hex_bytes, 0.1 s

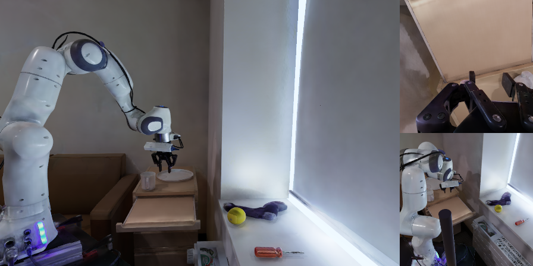R -188 337 1148, -1 99 16, -97 -5 24, 49. Camera 527, 0 12 99, 100 0 0

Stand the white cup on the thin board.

7B786080480680B81374D
